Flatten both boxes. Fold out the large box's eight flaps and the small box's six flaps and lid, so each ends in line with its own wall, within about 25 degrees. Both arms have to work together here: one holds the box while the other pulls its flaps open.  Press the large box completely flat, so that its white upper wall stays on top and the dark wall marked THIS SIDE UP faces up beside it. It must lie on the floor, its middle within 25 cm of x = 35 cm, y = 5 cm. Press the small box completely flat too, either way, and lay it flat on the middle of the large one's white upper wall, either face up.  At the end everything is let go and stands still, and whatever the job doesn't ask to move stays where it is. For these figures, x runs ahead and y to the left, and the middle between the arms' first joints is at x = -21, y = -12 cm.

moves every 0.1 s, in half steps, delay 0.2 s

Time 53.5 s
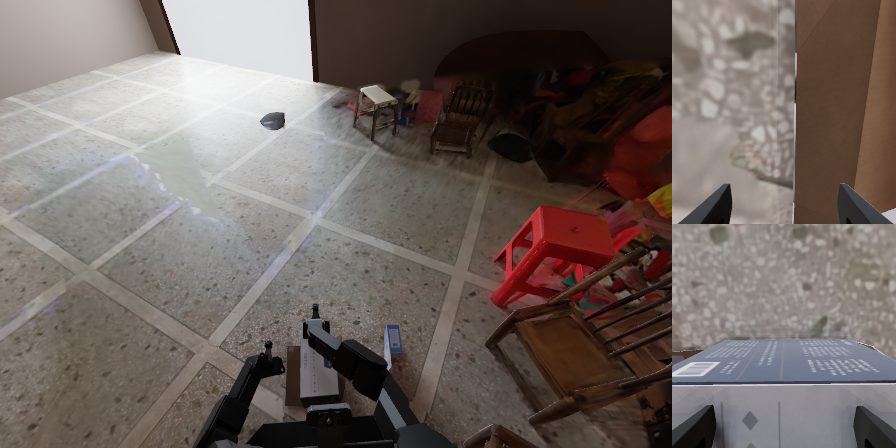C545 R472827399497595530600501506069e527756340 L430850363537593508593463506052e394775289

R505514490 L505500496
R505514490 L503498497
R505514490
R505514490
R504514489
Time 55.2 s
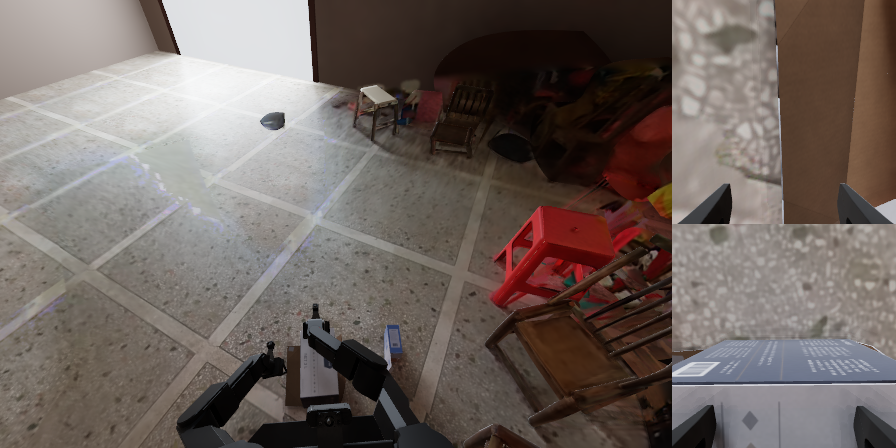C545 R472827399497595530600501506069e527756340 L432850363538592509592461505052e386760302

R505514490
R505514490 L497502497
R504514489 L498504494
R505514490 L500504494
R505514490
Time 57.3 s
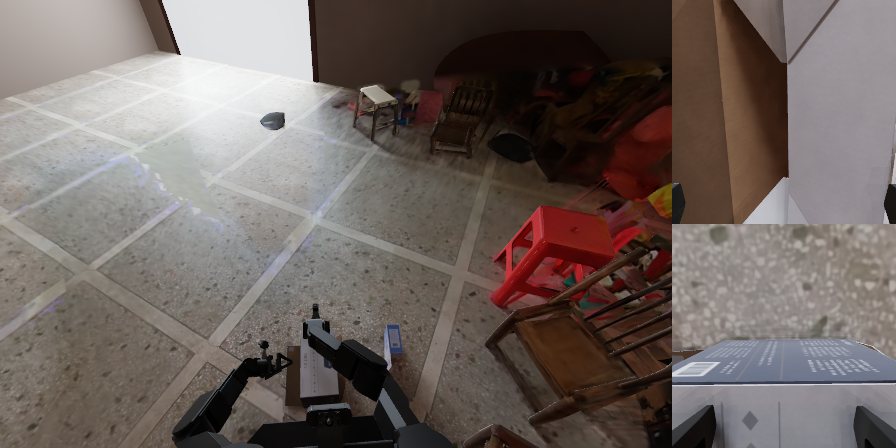C545 R472827399497595530600501506069e527756340 L441835365584549524551414501098e385764296

R505514490 L512504490501492467500
R505514490 L514504491501490467500
R505514490 L536522490496494483500
R505514490 L560534491495496497500e544540484
R505514490 L568526490e538536483
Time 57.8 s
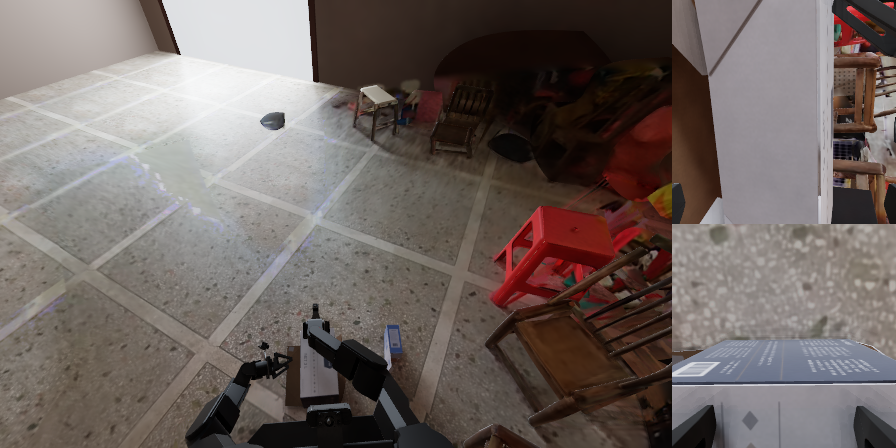C545 R472827399497595530600501506069e527756340 L446831366592524530526403499098e392770296

R505514490 L555518493496496493500
R505514490 L538522489
R504514489 L540522492
R505514490 L552520493
R504514489 L563514491
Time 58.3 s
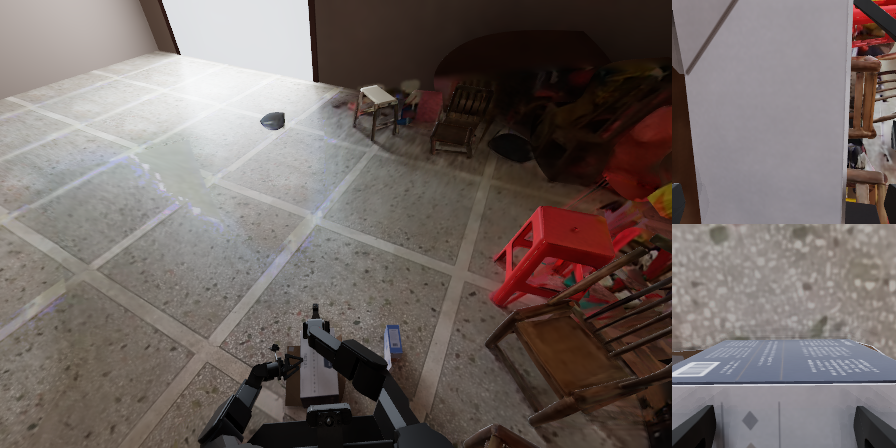C545 R472827399497595530600501506069e527756340 L457835367592524531526403500098e399775295

R505514490 L566510491
R504514489 L550502492
R505514490 L529502491
R505514490 L512492495
R504514489 L508482501
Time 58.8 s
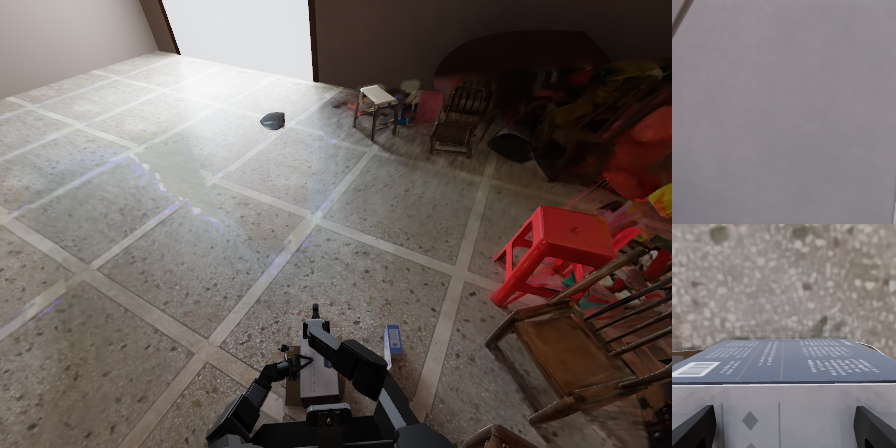C545 R472827399497595530600501506070e527756340 L466837367592525531526404502098e403777297

R504514489 L509482498
R504514489 L507486496
R505516488 L485490494
R505516488 L461488494
R505516488 L442482497
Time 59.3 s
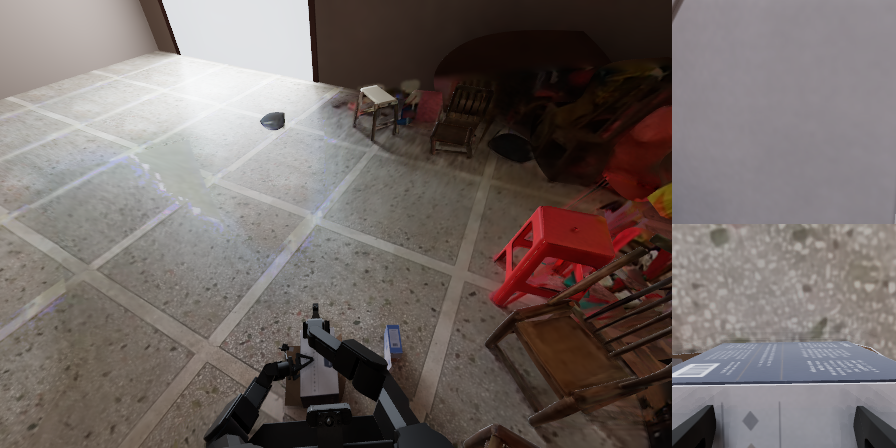C545 R472827399497595531600501506070e527756340 L466836367592526529527404502099e400776296

R506516485 L439478499
R507516486 L448466497
R505516488 L461456497e469494466
R507516489 L472446498505502496500e469494463
R505516488 L480438501506500495500
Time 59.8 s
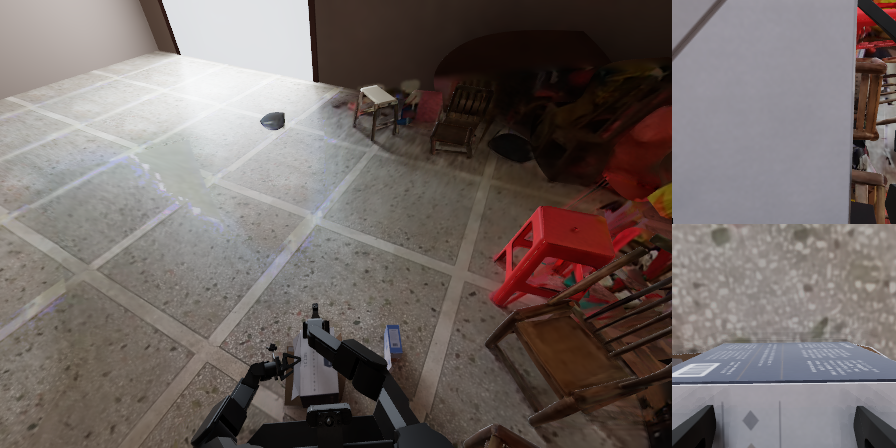C545 R471827399497595530600501506070e527756340 L450831366592528529528404504099e393772292

R507516489 L496436495506502495500
R505516488 L505432493508502494500
R505516488 L514432491506502495500
R507514489 L510440487505504496500
R506514492 L509440482e483496465
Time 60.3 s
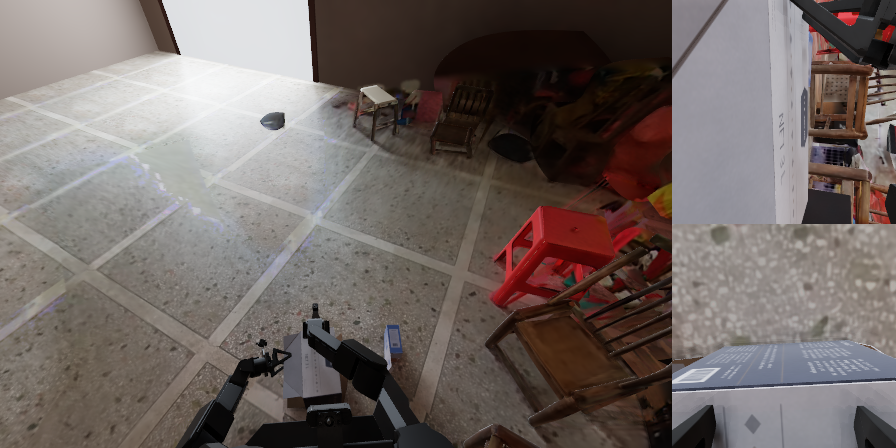C545 R471827399497595530600501506070e527756340 L446815366592526530527404501099e384768285

R506514492 L511438488e484498466
R506514492 L518456490
R506512492 L511482491
R506512492 L502504493
R506512492 L499506493
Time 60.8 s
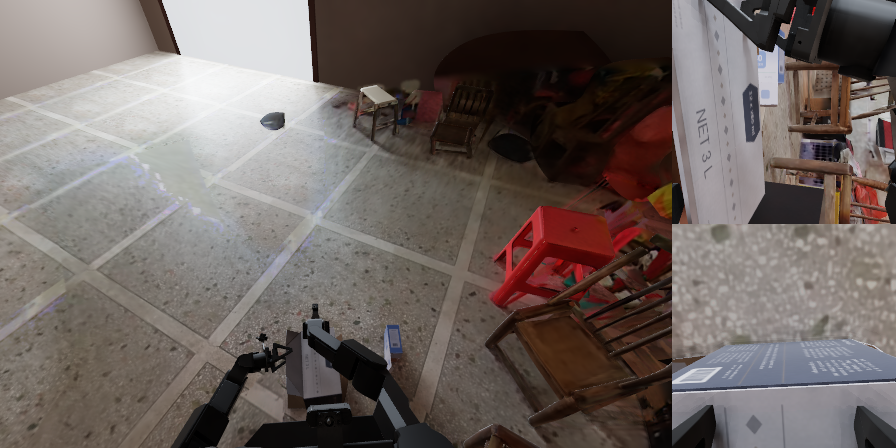C545 R471827399497595530600501507070e527756340 L448805365592525529526403500099e381767282

R506512492 L499506493
R506512492 L499506493
R506512492 L500506494
R506512492 L502504496
R506512492
R506512492
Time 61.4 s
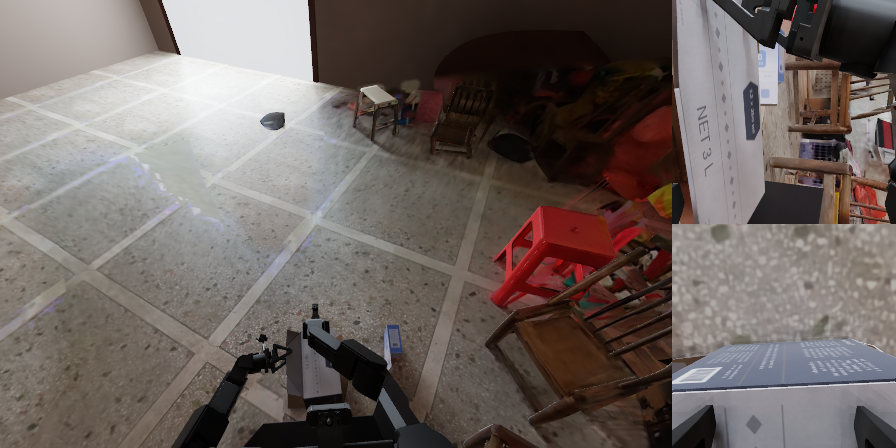C545 R471827399497595530600501507070e527756340 L447806365592525529526403500099e381767281

R506512492
R506512492
R506512492
R506512492 L471504496500500500481
R506512492 L441508492500500500481
R506512492 L418514493496496501491
R506512492 L411538497494492508500
R506512492 L421554499496490511500e501506486
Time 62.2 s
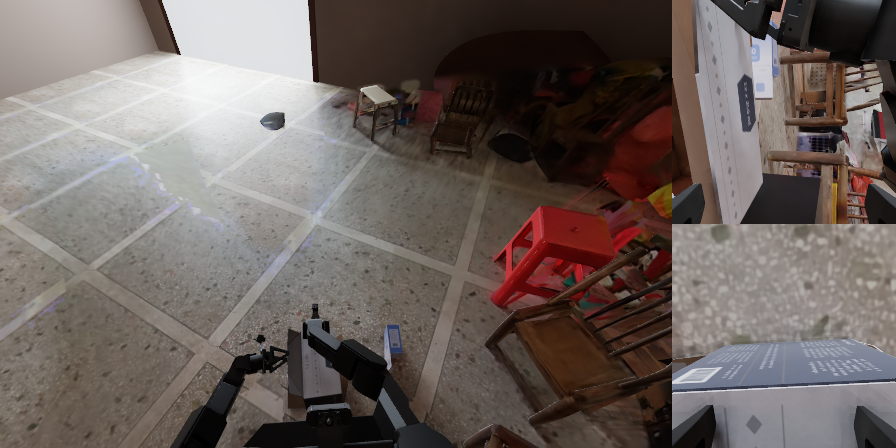C545 R471827399497595530600501507070e527756340 L441805363593523528524403498079e380766280

R506512492 L435556497495492510500e511514488
R506512492 L457566502495488510500
R506512492 L478580505494490515500
R506512492 L487582503494490515500
R506512492 L491584505496490517500
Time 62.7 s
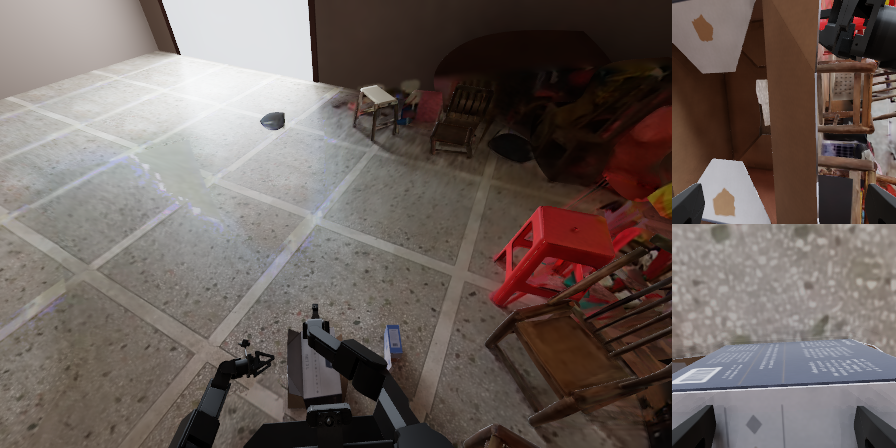C545 R471827399497595530600501507070e527756340 L428817362589533533535406500079e380767278

R506512492 L492580506494492515500
R506512492 L495572510494492515500
R506512492 L496544514498494510500
R506512492 L509526514498496504500
R506512492 L519522516500496506500
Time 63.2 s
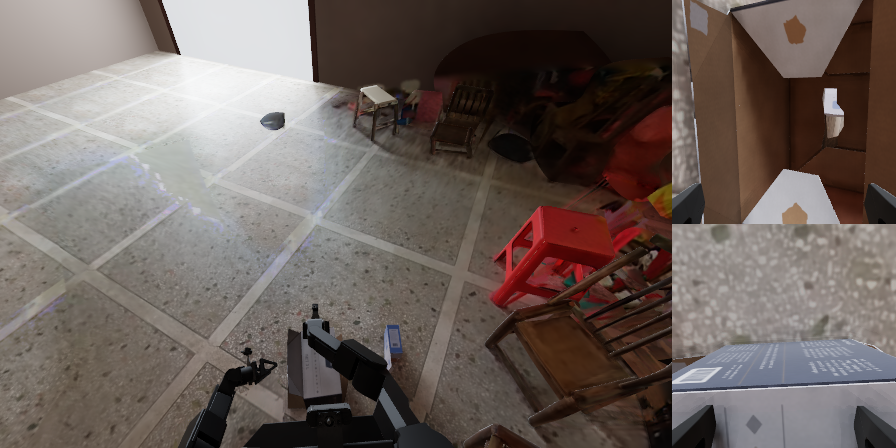C545 R471827399497595530600501507070e527756340 L427835362582544537546411504079e385771281

R506512492 L529518515
R506512492 L527514514500498503500
R506512492 L516514516
R506512492 L512508511
R506512492 L513508512501500504500
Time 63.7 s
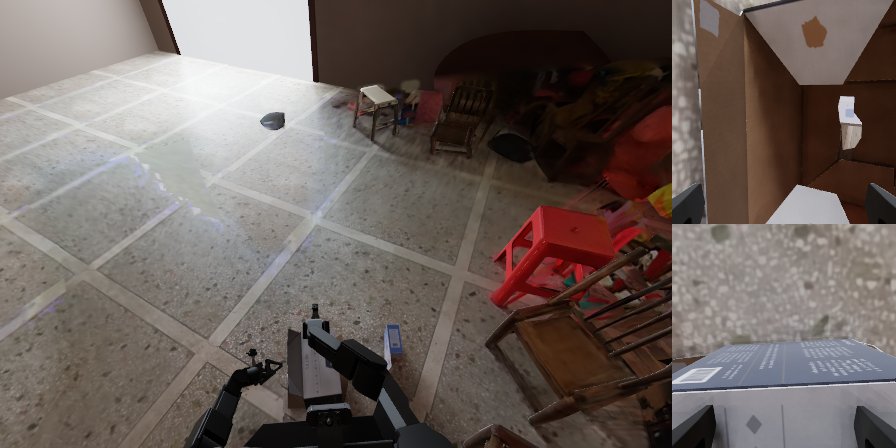C545 R471827399497595530600501507070e527756340 L432839363579547539549413506079e388773282

R506512492 L513510512
R506512492 L513506512
R506512492 L514506514
R506512492 L507506512
R506512492 L501504510
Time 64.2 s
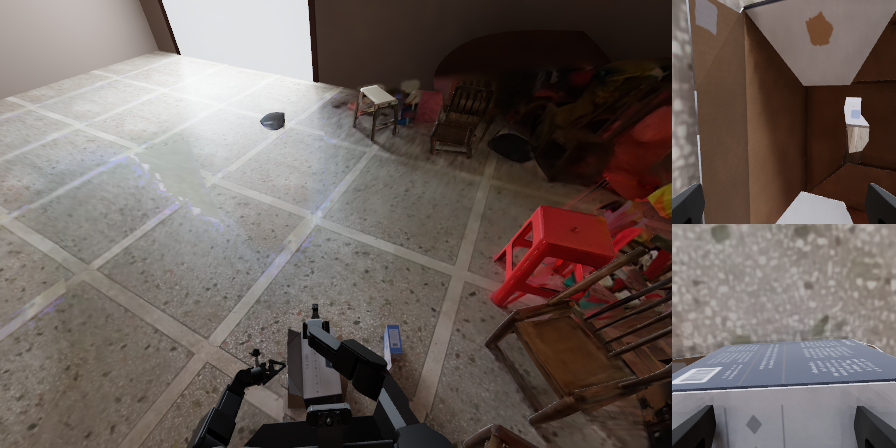C545 R471827399497595530600501507070e527756340 L435841364579548539550414505079e389773283

R506512492 L496502508
R506512492 L496500508
R506512492 L498500510
R506512492 L498500510
R506512492 L496500508
R506512492
R506512492
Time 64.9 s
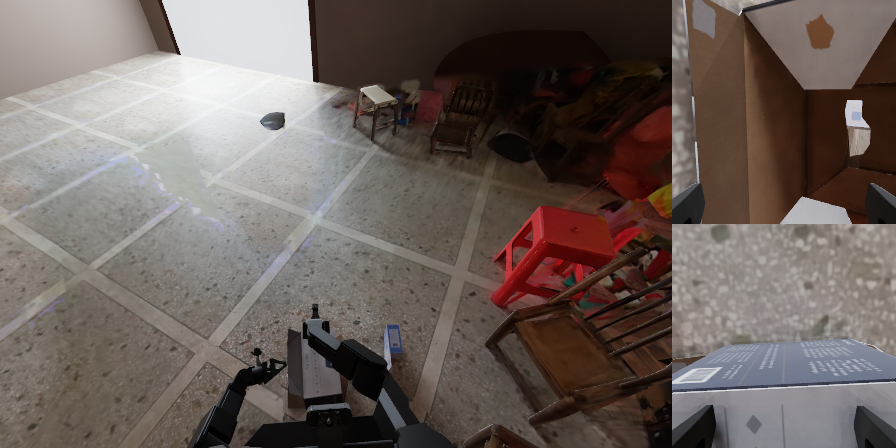C545 R471827399497595530600501507070e527756340 L434841365578548539551414505079e390774284

R506512492
R506512492
R506512492
R506512492
R506512492 L515506511498498513509
R506512492 L529512522495498522509
R506512492 L540488516468480490505
R506512492 L529474515441454464500
R506512492 L515476506435446458500
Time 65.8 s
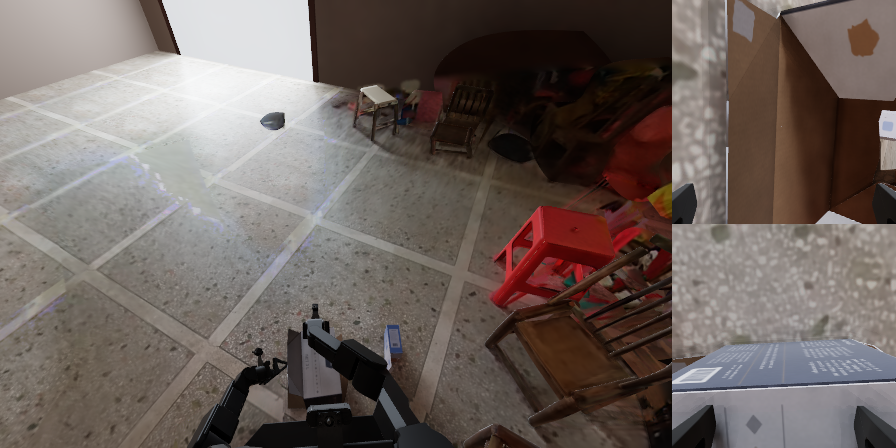C545 R471827399497595530600501507070e527756340 L436846367571559538554420525087e391774285

R506512492 L510484499433444457500
R506512492 L512494493431446459500
R506512492 L513490497431444459500
R506512492 L507486505431442459500
R506512492 L501488510432442460500e569536504
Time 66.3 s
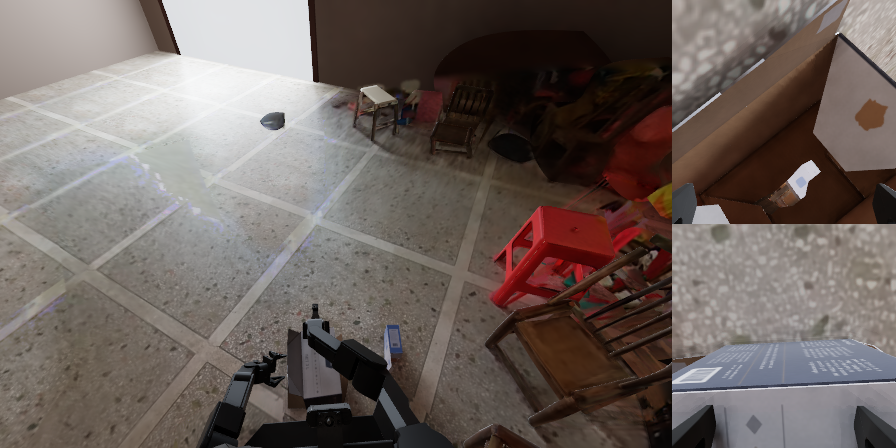C545 R471827399497595530600501507070e527756340 L438845367572559536494453588087e398778285

R506512492 L510498533458454475500e583538514
R506512492 L534502553485462482500
R506512492 L543512542487474488500
R506512492 L536514540485472489500
R506512492 L535514541487472490500e579514528
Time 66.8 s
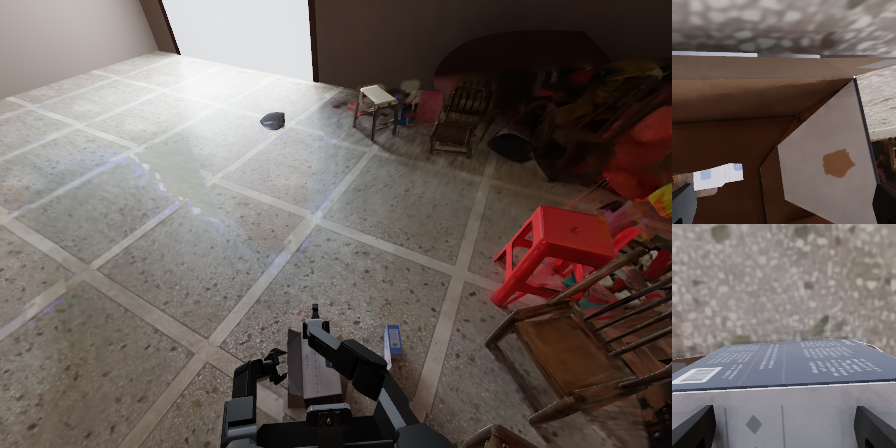C545 R471827399497595530600501507070e527756340 L444846373569559542455490589087e414785289

R506512492 L540512542488474489500e584510531
R506512492 L553504547494472487500
R506512492 L543506545498478494500
R506512492 L538508539499480496500
R506512492 L539510537499480496500
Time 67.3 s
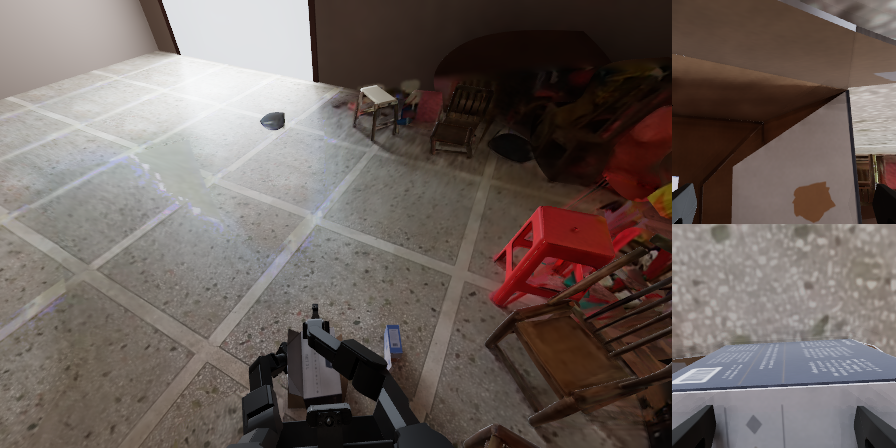C545 R471827399497595530600501507070e527756340 L453850384561561551437498578087e430787296

R506512492 L529504522500488494500e539498512
R506512492 L517500504500496494500e522500505
R506512492 L486498512500494494500
R506512492 L470500520
R506512492 L442498509497490503500
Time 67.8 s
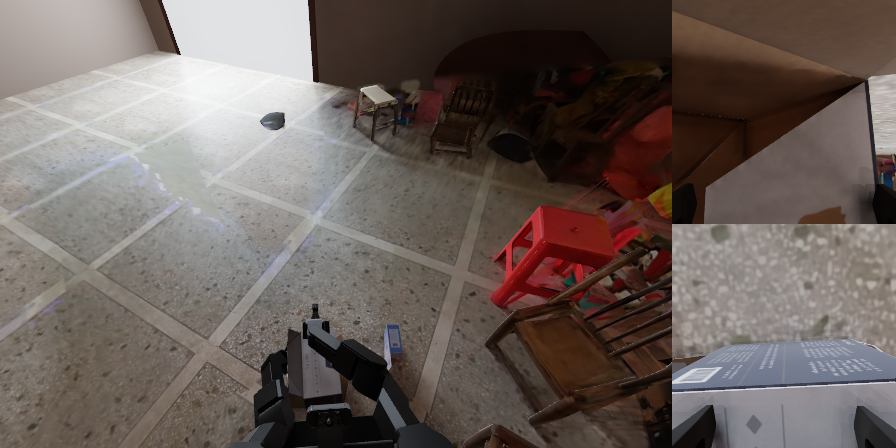C545 R471827399497595530600501507070e527756340 L460851390558560555431500573087e438786299

R506512492 L420496492494484505500
R506512492 L431496490498484504500
R506512492 L420496502499480508500
R506512492 L409494514498476510500
R506512492 L402490523498474510500
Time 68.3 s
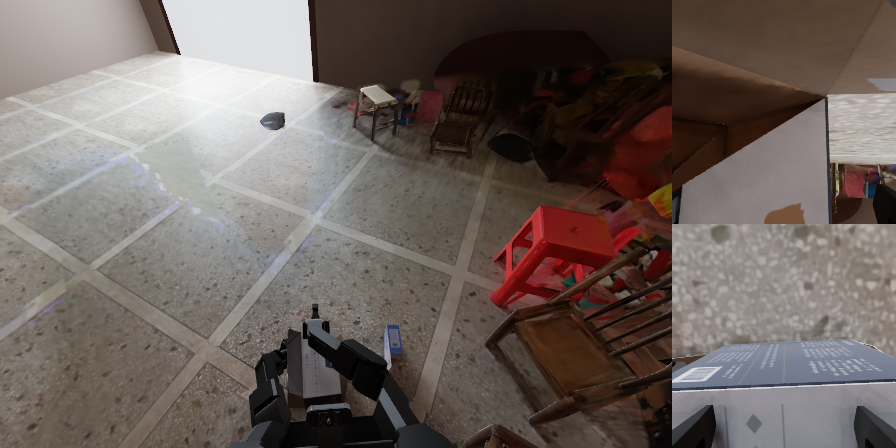C545 R471827399497595530600501507070e527756340 L451852389553564555426502568087e435786300

R506512492 L404492523496476508500
R506512492 L436486523500484503500
R506512492 L455486527500486503500e498488525
R506512492 L465498524494486502500e502486527
R506512492 L472496529496484498500
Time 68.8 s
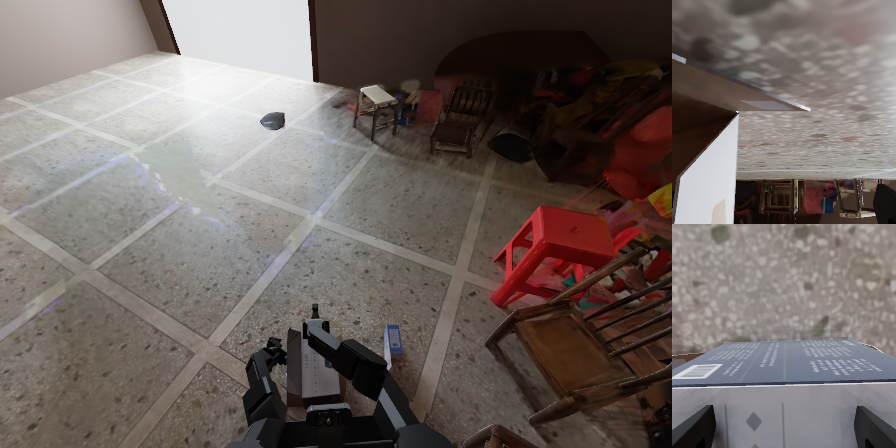C545 R471827399497595530600501507070e527756340 L434851394539570560417498556087e433784301

R506512492 L483496520499490498500
R506512492 L485500513499492498500
R506512492 L479502512497492500500
R506512492 L479498515497492500500
R506512492 L477496517498492501500
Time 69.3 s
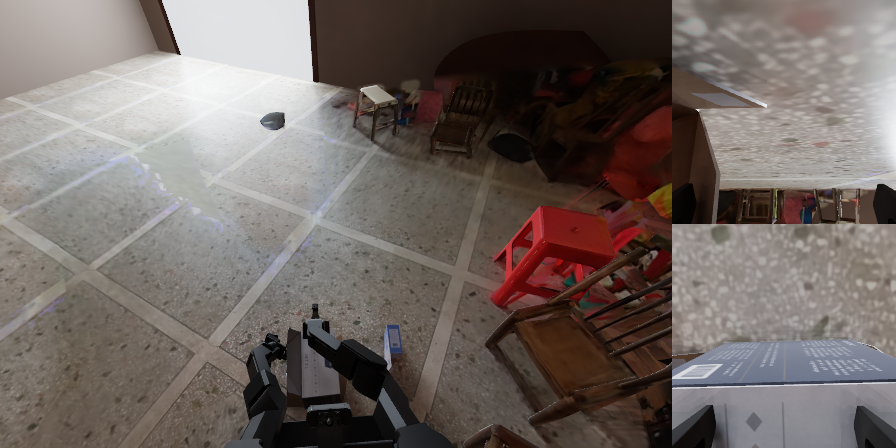C545 R471827399497595530600501507070e527756340 L432851399534572560413500549087e433782306

R506512492 L479496515498492501500
R506512492 L482498515498492501500
R506512492 L482498515500492500500
R506512492 L482498507
R506512492 L484498500
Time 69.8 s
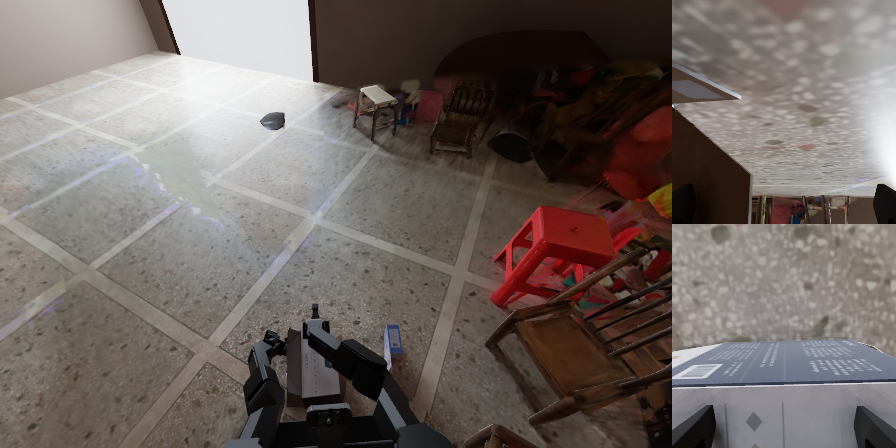C545 R471827399497595530600501507070e527756340 L431851403530574560411500545087e432780309

R506512492 L483498499
R506512492 L484498500
R506512492 L482498500
R506512492 L483498499
R506512492 L484498500
R506512492 L489500499
R506512492 L492500499
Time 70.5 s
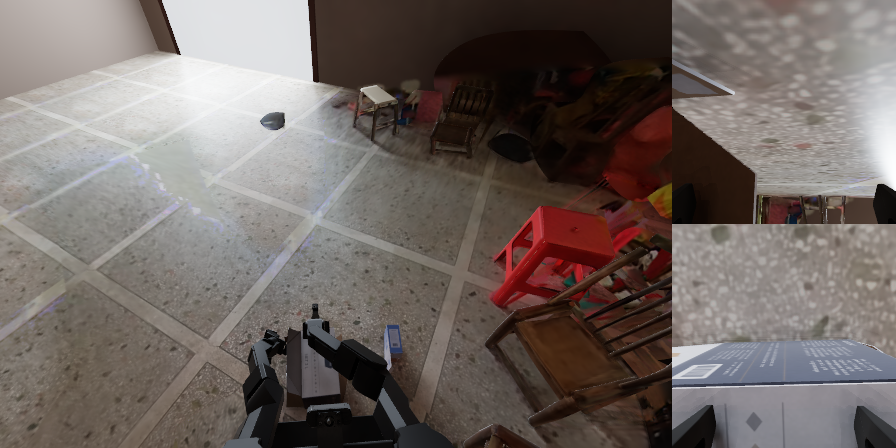C545 R471827399497595530600501507070e527756340 L430851403530574561410500544087e431779310

R506512492 L496500498
R506512492
R506512492
R506512492
R508512491
R506512492
R505512490
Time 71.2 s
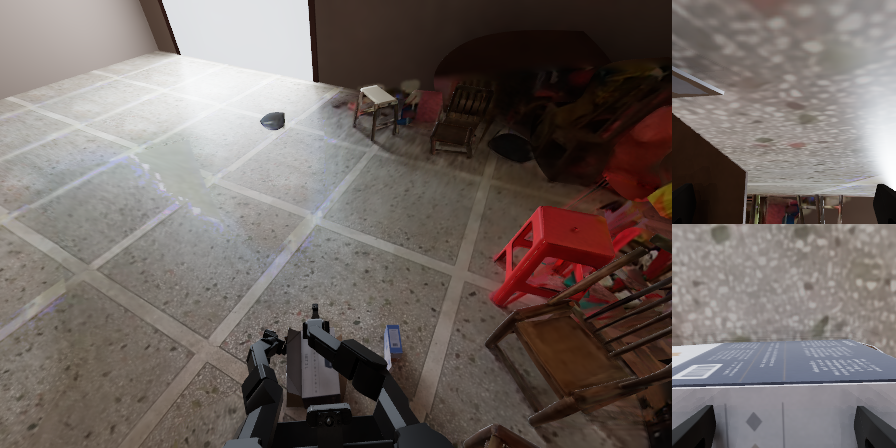C545 R471827399497595530600501507070e527756340 L429850403530573561410500544087e431779309

R506512492
R506512492
R506512492 L506496479502516499507
R506512492 L512490458503532497507
R506512492 L501498442503536503500
R506512492 L491504437501536504500
R506512492 L491502442502536506500
R506512492 L497500450503538503500
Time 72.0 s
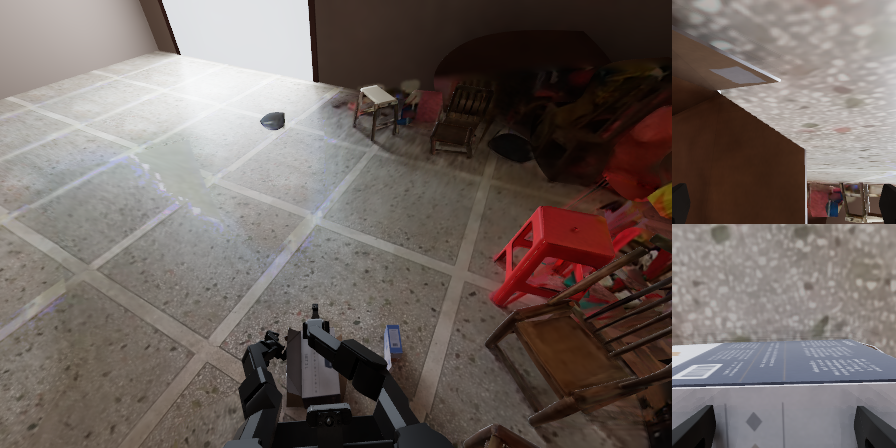C545 R471827399497595530600501507070e527756340 L434847394548569554424503565093e427780307

R506512492 L503506451500540503500
R506512492 L500512448498540504500
R506512492 L505516446497540503500
R506512492 L511522441494542502500
R506512492 L511522441493542501500
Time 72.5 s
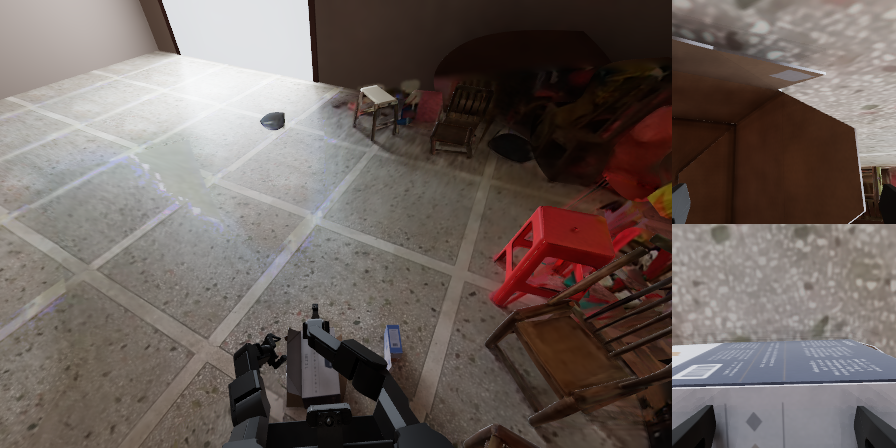C545 R471827399497595530600501507070e527756340 L435844386564565540449498586093e417778305

R506512492 L506518445494540502500
R506512492 L504512452497540503500
R506512492 L507508455498540501500
R506512492 L509512448495540504500
R506512492 L510514444497538503500
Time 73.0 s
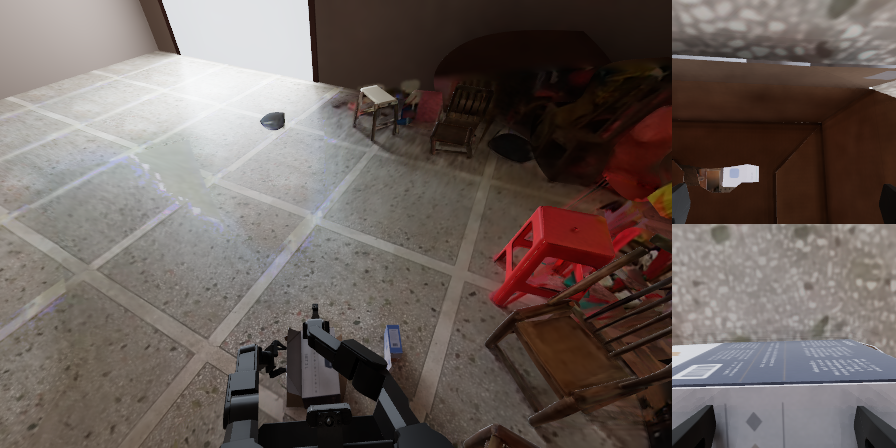C545 R471827399497595530600501507070e527756340 L440845373577563514484499599093e410774308

R506512492 L518514440497538500500
R506512492 L522514437497540500500
R506512492 L527518427496542501500
R506512492 L529520426496542501500
R506512492 L529516429498540501500
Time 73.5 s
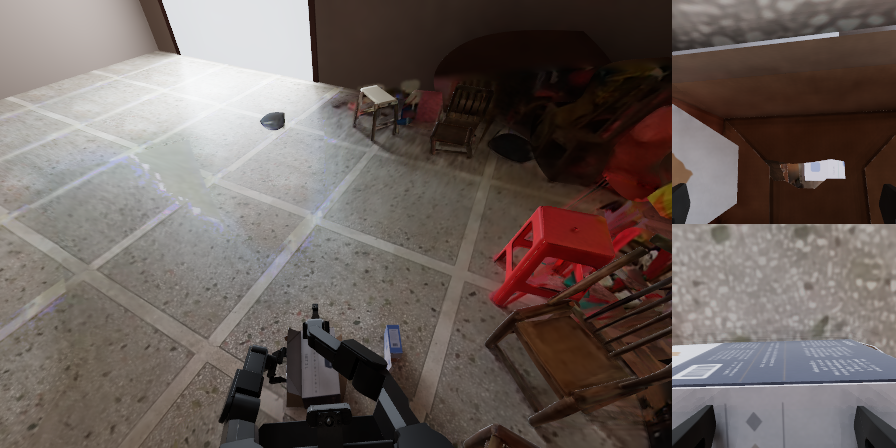C545 R471827399497595530600501507070e527756340 L447846360578560486518500598093e409772310

R506512492 L530514430499540498500
R506512492 L536516441500534500500e498496504
R506512492 L538520452498526504500e506494513
R506512492 L532518457499530508500
R506512492 L541512465500524503500
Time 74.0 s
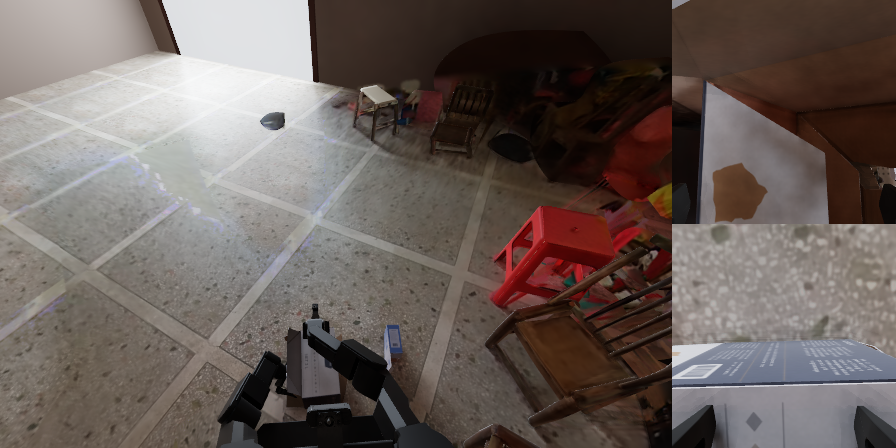C545 R471827399497595530600501507070e527756340 L457850345572559463546500589093e410773309

R506512492 L536506478500516500500
R505512490 L524504488500508500500
R505512490 L509506477
R505512490 L494504468e477498488
R505512490 L459508470501508504500e461486494
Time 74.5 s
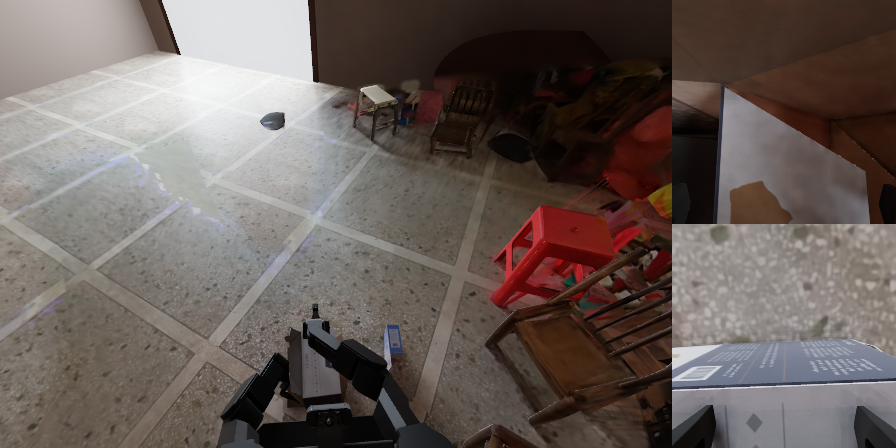C545 R471827399497595530600501506070e527756340 L462850343568560457554499584093e410773310

R505512490 L412512480504516515500
R506512492 L425508492503510513500
R508512494 L435506479502514512500
R506512492 L437504472503516510500
R506512492 L456502479504512507500e464476501
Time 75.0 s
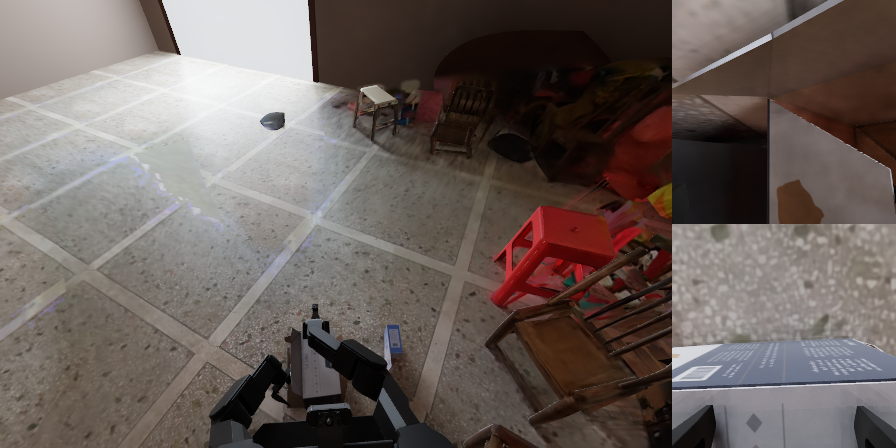C545 R471827399497595530600501506070e526756340 L451850339562564454560500580095e403769309

R506512492 L454506471504510507500e462478495
R505512493 L454506468505516512500
R505512493 L461498475505512509500
R508512494 L475500482502508506500
R506512492 L482504476501506504500
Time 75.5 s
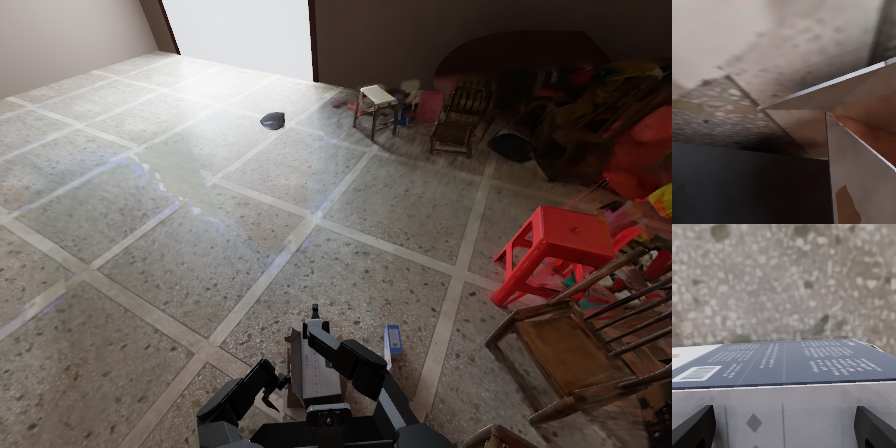C545 R471827399497595530600501506070e526756340 L442850334554569452567499574095e396766307

R506512492 L484508469501506504500
R506512492 L483508465501508504500e479490491
R506512492 L484508469500506506500e482488497
R506512492 L482504476501508507500
R506512492 L487500485504506505500
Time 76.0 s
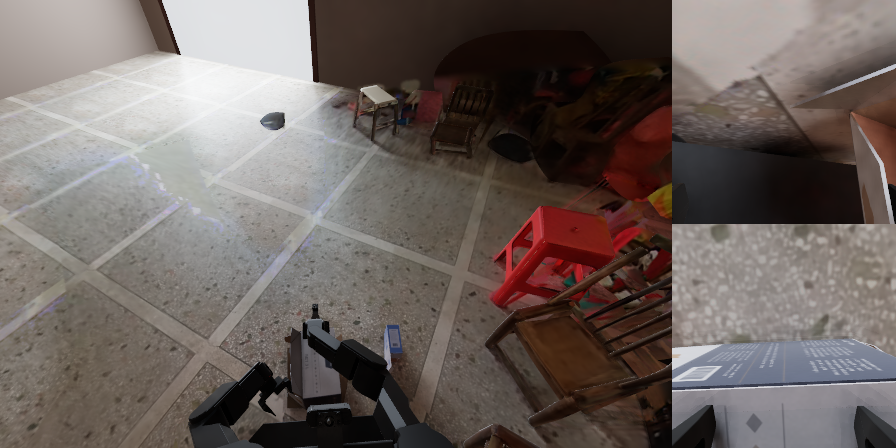C545 R471827399497595530600501506070e526756340 L439851328551571450570500571095e392764304

R506512492 L487502482501506504500
R506512492 L487504482
R506512492 L489508483
R506512492 L490508485
R506512492 L490508485
